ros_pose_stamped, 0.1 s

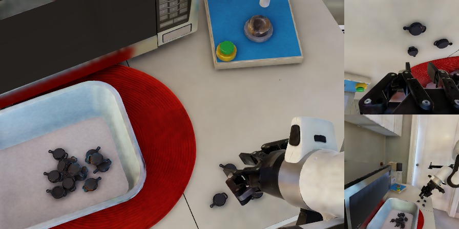R 485 -134 56, 54 29 -79, -45 89 1, 37. Camera 162 90 954, 45 -14 -88, -31 -95 0
pose: {position: {x: 0.4848, y: -0.1344, z: 0.0559}, orientation: {x: -0.216, y: 0.921, z: 0.082, w: 0.315}}
gripper: {position: 0.0369}

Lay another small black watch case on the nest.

pose: {position: {x: 0.4864, y: -0.1374, z: 0.0497}, orientation: {x: -0.205, y: 0.918, z: 0.075, w: 0.331}}
gripper: {position: 0.0373}
